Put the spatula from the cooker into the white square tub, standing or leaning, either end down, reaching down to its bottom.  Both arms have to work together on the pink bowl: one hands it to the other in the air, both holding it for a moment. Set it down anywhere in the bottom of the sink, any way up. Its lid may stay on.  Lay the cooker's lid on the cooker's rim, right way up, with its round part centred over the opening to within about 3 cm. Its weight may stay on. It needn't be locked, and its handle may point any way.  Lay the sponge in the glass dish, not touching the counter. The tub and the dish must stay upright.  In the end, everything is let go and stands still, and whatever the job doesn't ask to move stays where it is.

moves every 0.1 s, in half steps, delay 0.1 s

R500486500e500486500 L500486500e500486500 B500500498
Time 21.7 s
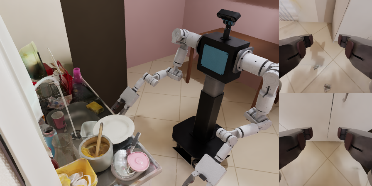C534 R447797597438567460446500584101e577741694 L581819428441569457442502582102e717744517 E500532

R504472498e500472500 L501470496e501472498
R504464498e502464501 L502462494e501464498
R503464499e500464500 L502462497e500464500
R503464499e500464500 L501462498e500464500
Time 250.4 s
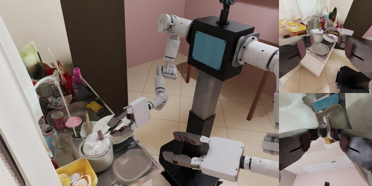C534 R464700456429499429521595478048e545694615 L537676407419528551549487586101e675681405 E500532

hold
hold
hold
hold
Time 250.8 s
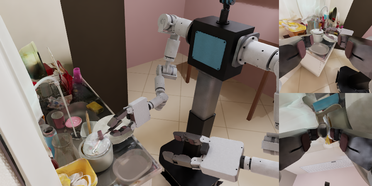C534 R464700456429499429521595478048e545694615 L537676407419528551549487586101e675681405 E500532

hold
hold
hold
hold
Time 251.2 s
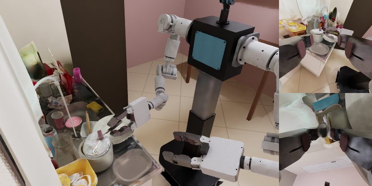C534 R464700456429499429521595478048e545694615 L537676407419528551549487586101e675681405 E500532

hold
hold
hold
hold
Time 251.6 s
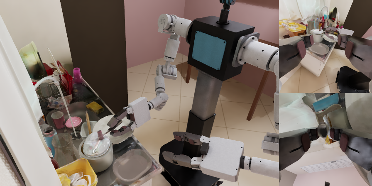C534 R464700456429499429521595478048e545694615 L537676407419528551549487586101e675681405 E500532

hold
hold
hold
hold
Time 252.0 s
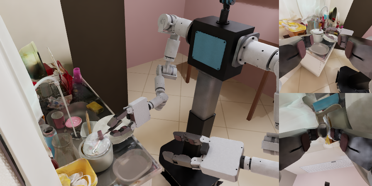C534 R464700456429499429521595478048e545694615 L537676407419528551549487586101e675681405 E500532

hold
hold
hold
hold
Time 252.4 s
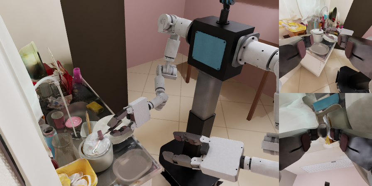C534 R464700456429499429521595478049e545694615 L537676407419528551549487586101e675681405 E500532

hold
hold
hold
hold
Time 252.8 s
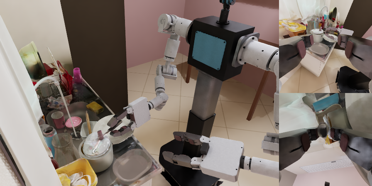C534 R464700456429499429521595478048e545694615 L537676407419528551549487586101e675681405 E500532

hold
hold
hold
hold
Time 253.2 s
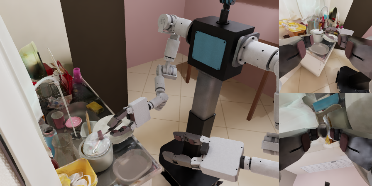C534 R464700456429499429521595478048e546694615 L537676407419528551549487586101e676681405 E500532

R516502516
R534502532
R553504550
R564504560
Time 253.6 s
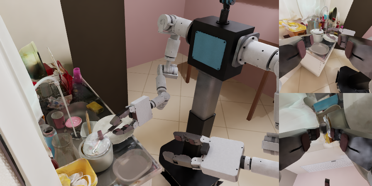C534 R471699461429499429521595478047e550695621 L538676407418528551549487586101e676681405 E500532

R567506565499502497500
R565506568
R540498566493520481500
R514492565489538466500
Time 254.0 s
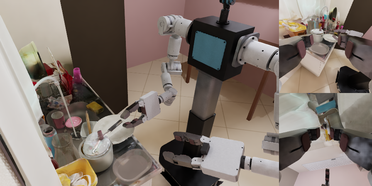C534 R481700474426501432523594476048e559696629 L538676407418528551549487586101e676681405 E500532

R503484553484542460500
R495484550482542459500e582480406
R487486549479544459500e551474395
R480486544477546466500
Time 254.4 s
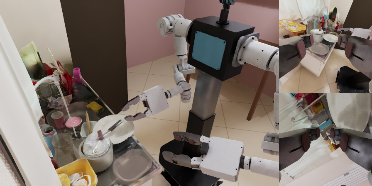C534 R480698488411517457537582457048e578693615 L537676408419528551549487586101e675681405 E500532

R465496549472548469509
R454504551468550472509e377484389
R441500549467550481509e349474394
R432494548467550485506
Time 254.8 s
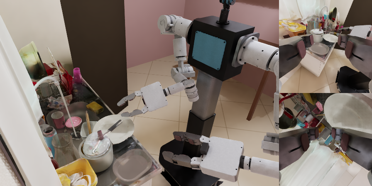C534 R473700500407534487533561427059e569688592 L537676408419528551549487586101e675681405 E500532

R429504551465550484509
R429506551465552484507
R430508554466552482510e395436437
R427504555466552482507
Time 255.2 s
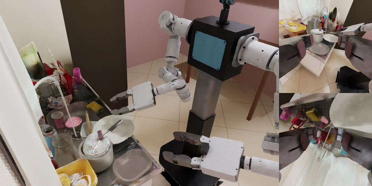C534 R457704513414549514503533406076e544676575 L538676407418528551549487586101e676681405 E500532

R427508555465552481510
R429514558465552481507
R431516560465552481509
R433518561465554481507e420444490
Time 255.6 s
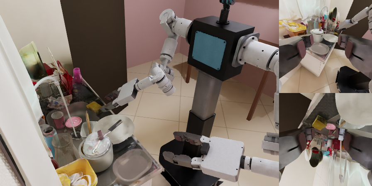C534 R445707524429564529473513405088e530666568 L538676407418528551549487586101e676681405 E500532

R437514554469548482508e416444499
R438508550472542484505
R457508536479532488500
R470506526486522493500
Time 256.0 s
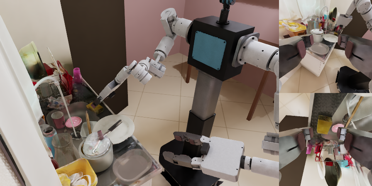C534 R433710535449579534444498417099e516656567 L538676407418528551549487586101e676681405 E500532

R487502513492510497500
R495500504e486494507
Re489494505
hold
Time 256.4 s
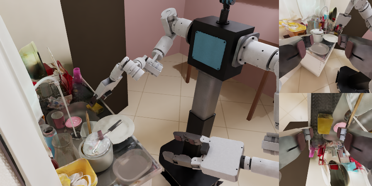C534 R430711537453582533438496422098e512654568 L538676407418528551549487586101e676681405 E500532

hold
hold
hold
hold
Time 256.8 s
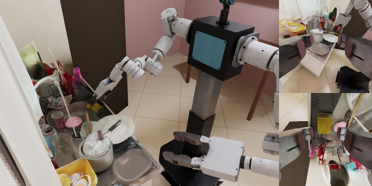C534 R430711538453582533438496422098e512654569 L538676407418528551549487586101e676681405 E500532

R493518507503502499500
R483534515503504499500
R478546522502506497500
R474552524502508497500
R473552525504508498500
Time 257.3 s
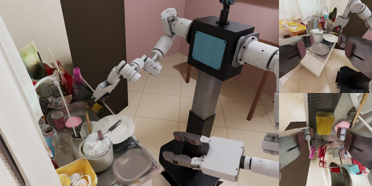C534 R426718540455582536436498424098e511654570 L538676407418528551549487586101e676681405 E500532

R473552525504506498500e483494510
R478542522e482494512
R479528520503504499500
R491516510501504498470
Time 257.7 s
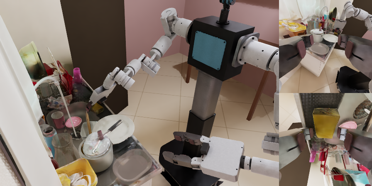C534 R421728545458582539432500426098e508653571 L538676407418528551549487586101e676681405 E500532

R498504503500502500470
hold
hold
hold
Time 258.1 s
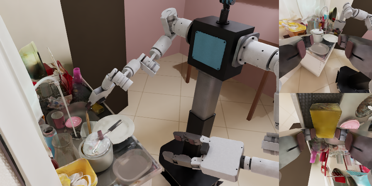C534 R420729546459582540431501427069e508652571 L538676407419528551549487586101e676681405 E500532

hold
hold
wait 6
R503478502
R505454503
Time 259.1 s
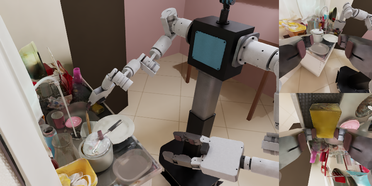C534 R421728546459582540431501427068e507651571 L538676407419528551549487586101e676681405 E500532

R507422504
R508396506
R519386489499492502500
R534386475499488502500
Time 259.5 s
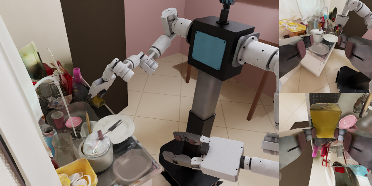C534 R423711547458582540432501427068e505648570 L538676407419528551549487586101e676681405 E500532

R555414450500478500500
R570440424498468499500
R581464412498464499500
R585476410500462500500
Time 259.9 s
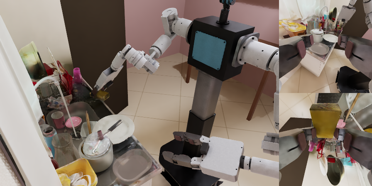C534 R435693536452582531446500416068e508646567 L537676408419528551549487586101e675681405 E500532

R587482406500460500500
R586484408500462500500e531506482
R587482409500462500500e528500480
R585480410500462500500
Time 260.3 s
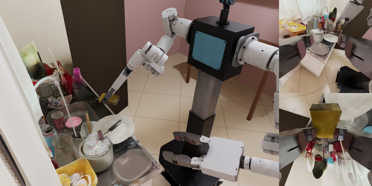C534 R453689517445582517472500404068e515648562 L537676408419528551549487586101e675681405 E500532

R586480408500462500500
R586480408500462500500
R577480407499460502500
R572484404499460502500
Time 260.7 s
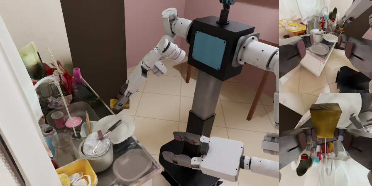C534 R471686497443582501500501400068e518644559 L537676408419528551549487586101e675681405 E500532

R568490399500458500500
R560494396500456500500
R554500391499456502500
R549506391499454502500
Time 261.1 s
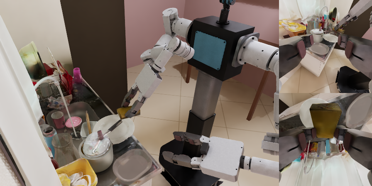C534 R485685475446582482531500405068e516638556 L537676408419528551549487586101e675681405 E500532

R541510388502454501500
R538516386500454500500
R532518387499454502500
R531522389500456500500
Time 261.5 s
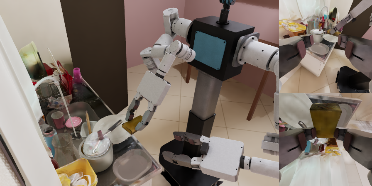C534 R496687449456582464563500422068e516634555 L537676408419528551549487586101e675681405 E500532

R519546397500464500500
R507570406500470500500
R489584437502484501500
R476592464
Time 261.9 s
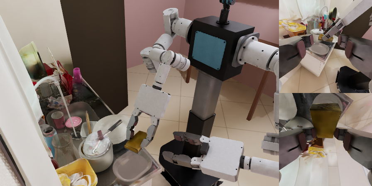C534 R498697428466582453580500441068e516633555 L537676408419528551549487586101e675681405 E500532

R479572481
R486550488
R492524494
R497506501
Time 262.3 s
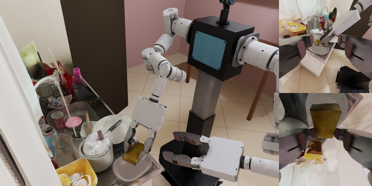C534 R495711424466582454581500441068e518634554 L537676408419528551549487586101e675681405 E500532

hold
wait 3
R497518498
R494534494
R494542494
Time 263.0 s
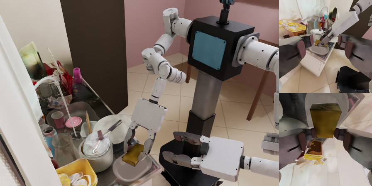C534 R495712423466582453581500441068e518635554 L537676408419528551549487586101e675681405 E500532

R494544494
R492546494
R492544494
R493538496
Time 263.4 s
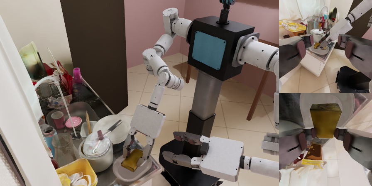C534 R494721422466582453581500441068e519636554 L537676408419528551549487586101e675681405 E500532

R493534496
R495518497500498500524
R496504499500498500524
R498500499500500500508
